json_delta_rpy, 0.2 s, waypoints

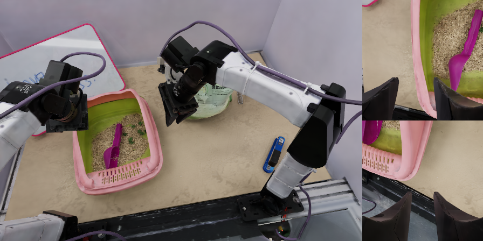R 245 -33 218, 19 41 -89, 33 -88 -33, 30. L 270 263 215, 53 24 -81, 8 -97 -24, 49. Camera -124 1 749, 56 -9 -82, -16 -99 0

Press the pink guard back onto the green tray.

{"left": {"position": {"x": -21.5, "y": -15.9, "z": 26.6}, "rotation": {"roll": -9.8, "pitch": 5.4, "yaw": -3.7}}}
